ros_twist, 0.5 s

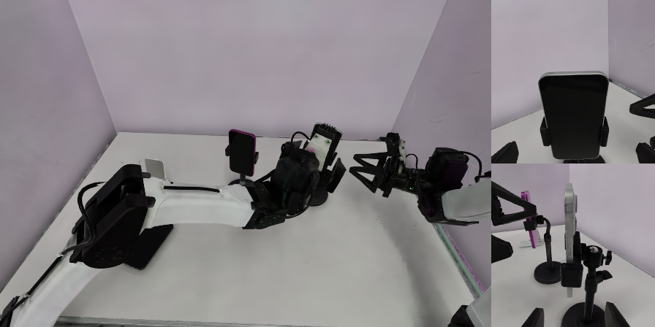R 383 -274 193, 46 89 -3, 89 -46 1, 48. L 366 -162 242, 90 -44 -5, -44 -88 -18, 95. Camera -152 -2 645, 76 2 -65, 3 -100 1

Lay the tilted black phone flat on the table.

right_twist: {linear: {x: 0.001, y: 0.000, z: 0.000}, angular: {x: 0.00, y: 0.00, z: 0.00}}
right_gripper: {position: 0.048}
left_twist: {linear: {x: 0.001, y: 0.000, z: 0.001}, angular: {x: 0.00, y: 0.00, z: 0.00}}
left_gripper: {position: 0.095}
